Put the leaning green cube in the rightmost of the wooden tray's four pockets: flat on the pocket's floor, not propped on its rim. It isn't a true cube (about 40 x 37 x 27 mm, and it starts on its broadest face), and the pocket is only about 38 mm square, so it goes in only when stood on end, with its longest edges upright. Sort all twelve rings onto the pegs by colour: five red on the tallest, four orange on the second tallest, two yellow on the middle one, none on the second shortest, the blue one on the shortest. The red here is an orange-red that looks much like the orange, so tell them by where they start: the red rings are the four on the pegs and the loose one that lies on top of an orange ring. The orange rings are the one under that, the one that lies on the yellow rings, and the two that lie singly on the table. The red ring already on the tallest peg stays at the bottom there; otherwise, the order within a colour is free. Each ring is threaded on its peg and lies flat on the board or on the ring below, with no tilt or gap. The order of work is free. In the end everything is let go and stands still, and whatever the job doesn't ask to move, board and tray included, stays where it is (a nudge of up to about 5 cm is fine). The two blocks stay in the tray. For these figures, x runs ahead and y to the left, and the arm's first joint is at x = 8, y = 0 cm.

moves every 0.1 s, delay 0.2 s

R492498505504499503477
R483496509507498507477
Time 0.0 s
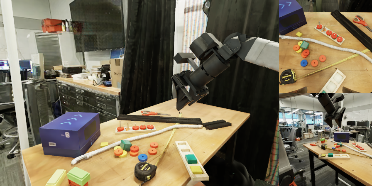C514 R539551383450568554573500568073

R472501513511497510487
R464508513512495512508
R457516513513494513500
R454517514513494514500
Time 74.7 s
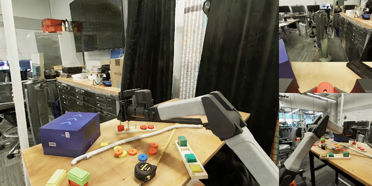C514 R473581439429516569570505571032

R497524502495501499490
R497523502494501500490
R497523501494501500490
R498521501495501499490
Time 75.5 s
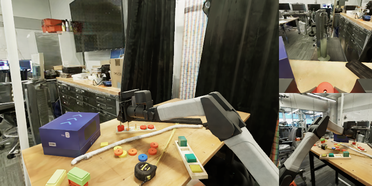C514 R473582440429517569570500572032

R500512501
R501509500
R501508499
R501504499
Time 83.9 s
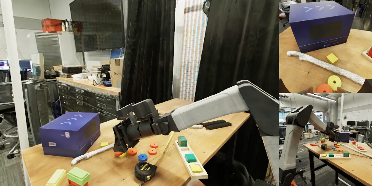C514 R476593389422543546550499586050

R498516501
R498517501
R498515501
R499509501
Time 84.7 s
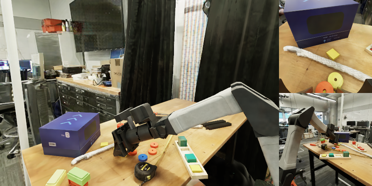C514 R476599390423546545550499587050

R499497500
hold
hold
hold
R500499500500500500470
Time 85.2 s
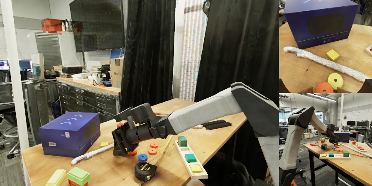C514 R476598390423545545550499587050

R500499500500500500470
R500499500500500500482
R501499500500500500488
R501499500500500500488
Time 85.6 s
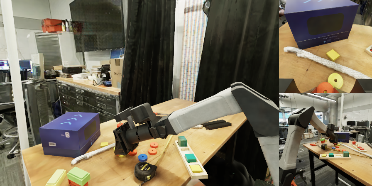C514 R476598390423545545550499587032

R500499500500500500488
R501494500501500501490
R501488500501500502490
R501476500503500505490
R501463500504500507490
R503454503505501509490
R504449507506502510490
R508459518505504508490
R511470527504506506490
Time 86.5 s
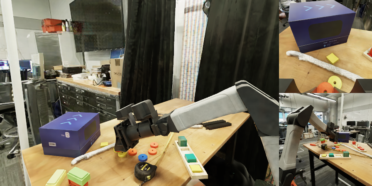C514 R476592390421541546550499587032

R517483538502509504490
R520490544501510502490
R517494539501509502490
R516498539501508501490
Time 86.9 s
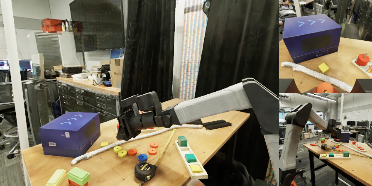C514 R479584398422535552555499583032

R516507539499508499490
R517512542499509498490
R518513544499509498490
R518511541499508498490
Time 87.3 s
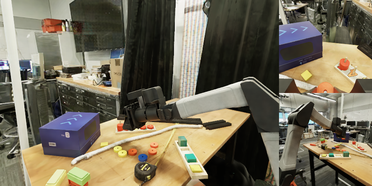C514 R484580411426532560563499578032

R515510536499507499490
R510510525498505499490
R506511520498504498490
R503512518498503498490
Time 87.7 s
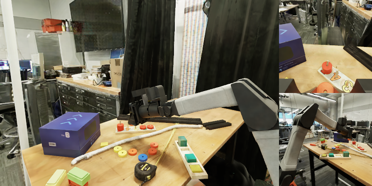C514 R489581424432531566569499572032

R502513518498503498490
R504514516498503498490
R505515514497503497490
R505514510497502497490
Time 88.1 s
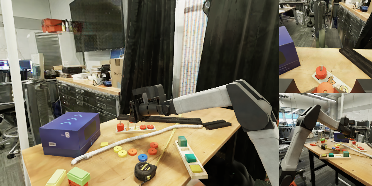C514 R489580428433529568571499571032

R502513509498502498490
R500514508498501498490
R498515509498501498490
R498515509498501498490
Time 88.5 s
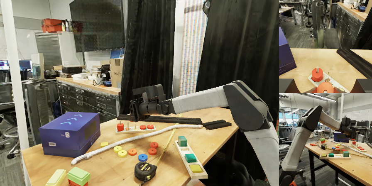C514 R490580432434529569572499569032

R500513507498501498490
R502512505498501498490
R503511504498501498490
R503511503498501498490
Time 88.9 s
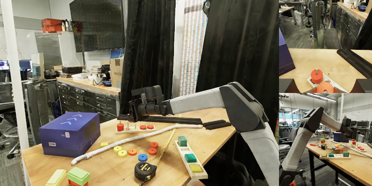C514 R488582433434529569572499569032

R503511503498501498490
R503511503498501498490
R503511503498501498490
R502509502
R501505500
hold
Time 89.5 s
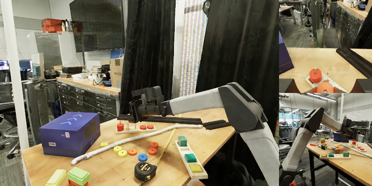C514 R489583434434530569573499569032

hold
hold
hold
hold
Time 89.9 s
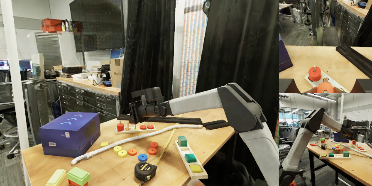C514 R489585434435531569573499569032

hold
R499495500
R499491501501500501490
R496490504502500502490
R493493507502500502490
R491499509
R490506510
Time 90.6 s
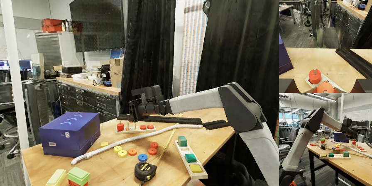C514 R488582435435529570573499569032

R492515508
R494520506
R495519504
R495516504499500499490
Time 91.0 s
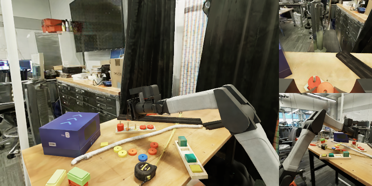C514 R486582438434528570573499569032

R494509504497501503490
R493504503495502506490
R496503504501500500490
R500504506507497493490
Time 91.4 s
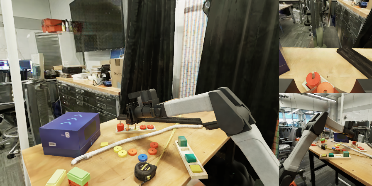C514 R484587439435531569573500568032

R498506503502499497490
R496506500495502505490
R498505501499500501490
R501504504506497494490
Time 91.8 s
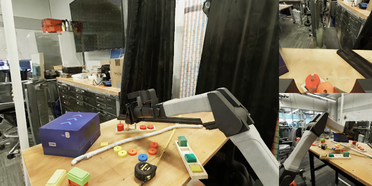C514 R484587440435530569573499569032

R499504502502499498490
R496504499495502505490
R497504501499500501490
R500504504506498494490
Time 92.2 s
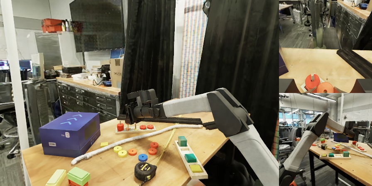C514 R484587440435530569572499569032

R499504502501499499490
R496505500495502506490
R496505499493503507490
R498505501500500500490
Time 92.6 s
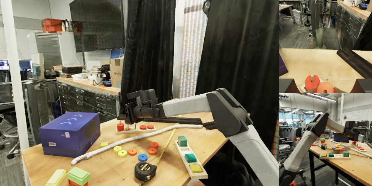C514 R483587440435530570572499569032

R501506505507497492490
R501506505508497491490
R499508503503498496490
R498509500498501501490
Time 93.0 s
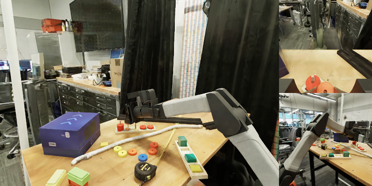C514 R483587440434529570573499569032

R498509500497501502490
R498510500497501501490
R499509500
R499509500
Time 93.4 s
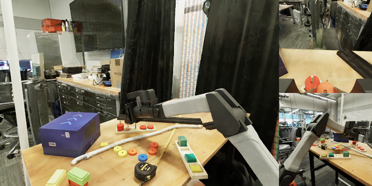C514 R483587441434529570572498569032

R499509500
R499509500
R499509500
R500508500
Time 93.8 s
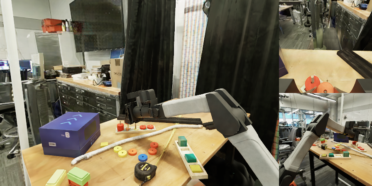C514 R483587441434529570573499569032

R501504500
hold
hold
R501502499
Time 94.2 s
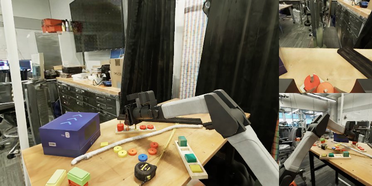C514 R483590441435530569573499569032

R501505499
R501507499499500499490
R501509499
R502509499499500499514
R502509499499500499512
R501509498499500499510
R501508498
R501507499
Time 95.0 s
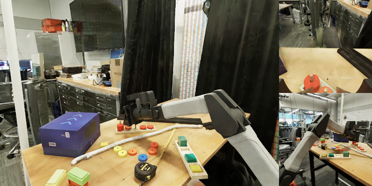C514 R483590441435530569573499569047

R501505500
hold
R499493500
R500487500502500502500
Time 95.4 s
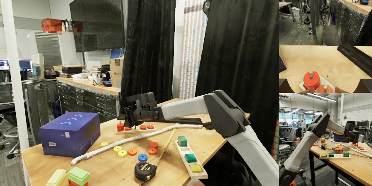C514 R483592440435532569573499569042

R500472500504500504500
R500459500506500506500
R500449497507500507508
R500439495508499508508
R501441485507498507505
R501446475506497506500
R501461462503495503500
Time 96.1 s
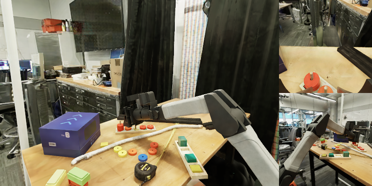C514 R483590440435531569573499569051

R499476454500494500500
R499484457499494499500
R500488458498494498500
R503489457498494497500
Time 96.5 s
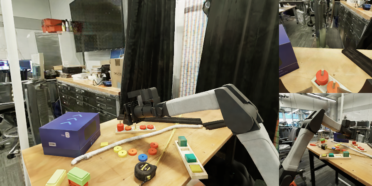C514 R483585430432530567570499572051

R505490454497494497500
R504486462498495498500
R503486462498494498500
R504489460498494498500
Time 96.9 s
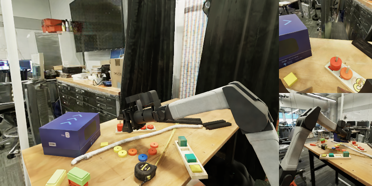C514 R483588418430537561565499576051

R506493454497493496500
R505491461498494497500
R503490462498494497500
R504491464499494498500
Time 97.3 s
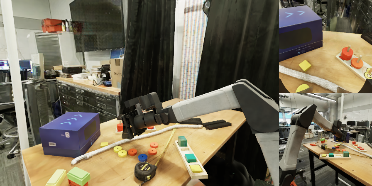C514 R484591406428542555561499579051

R505492464498494497500
R504491468499495498500
R502491475499496498500
R502492480499496499500
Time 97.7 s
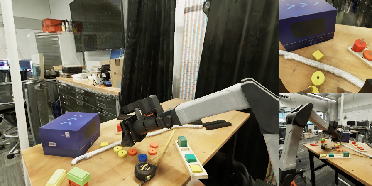C514 R484593396427547549556499583051

R502492483499497499500
R502492485
R502491486500497500500
R501491490500498500500
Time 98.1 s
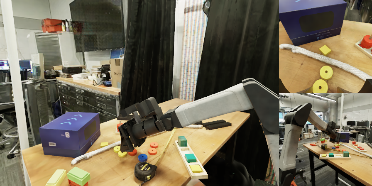C514 R483596391427550546553500585051

R500491493
R499492496500499500500
R499493496
R499493496
